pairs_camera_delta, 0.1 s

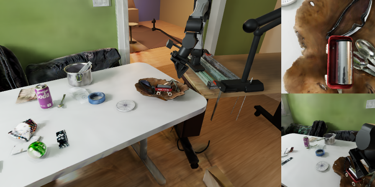R 209 -105 965, -46 76 46, 15 -44 89, 74. Camera 566, 0 -86 -52

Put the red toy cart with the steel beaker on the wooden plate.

position x=+8 y=-4 z=-1 rotation rx=+3.5 ry=+1.5 rz=+1.6 grip=-1
